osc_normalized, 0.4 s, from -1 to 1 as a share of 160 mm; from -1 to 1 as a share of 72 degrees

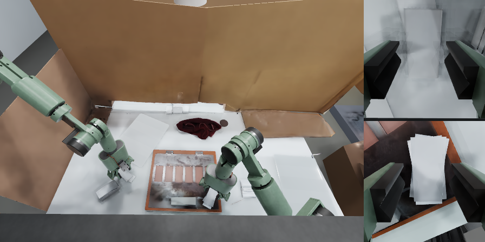R 314 -127 56, 0 0 -100, -52 -86 0, 43. L 409 260 27, -3 3 -100, -77 63 4, 42. Base. Head 0 52. Camera 106 -1 783, 62 0 -78, 1 -100 0

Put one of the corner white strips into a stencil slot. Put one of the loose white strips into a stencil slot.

[0.005, 0.001, -0.009, 0.000, 0.000, 0.000, -0.19, -0.013, -0.016, -0.005, -0.003, 0.003, -0.005, -0.17, 0.000, 0.000, 0.000, 0.000, 0.000]
